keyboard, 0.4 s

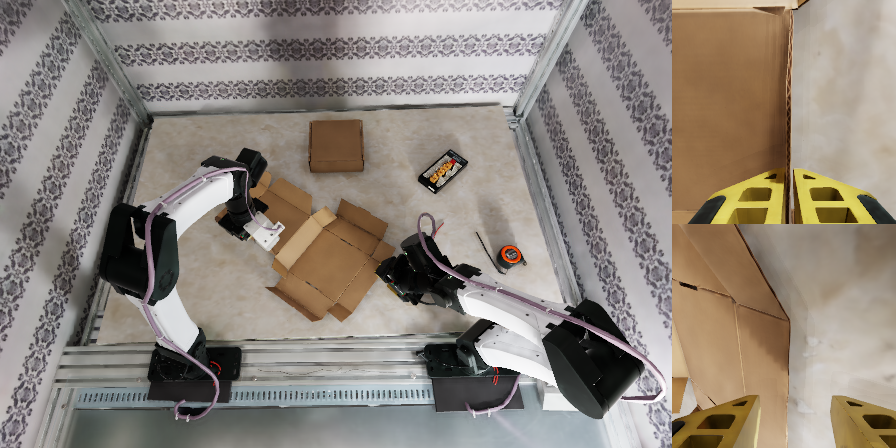R 95 897 351, -50 80 33, 64 61 -47, 34. L -232 864 465, -3 100 1, -59 -1 -80, 1. Camera 936, -2 87 49, 100 2 0

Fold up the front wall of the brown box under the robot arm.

R> a4 f11 w3 L> x1
